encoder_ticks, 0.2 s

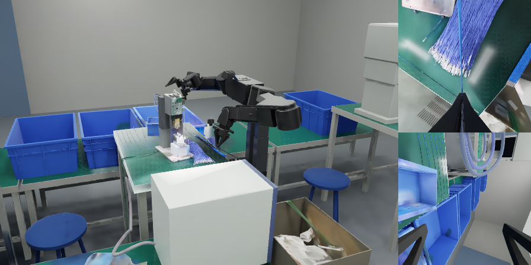R joints -64 67 46 -142 -33 25 82, 364 -239 240, 93 1 -37, 37 0 93, 99. L joints 101 -78 -114 143 63 4 -73, 267 276 87, 36 1 -93, -84 -43 -32, 1. Camera 891 1754 739, -32 -88 -34, -94 34 0
1321,2809,2573,429,1674,2329,2976,99,3203,1155,753,3677,2763,2098,1220,1

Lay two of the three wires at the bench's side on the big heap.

1321,2809,2573,429,1674,2329,2976,99,3178,1275,748,3680,2773,2160,1206,0
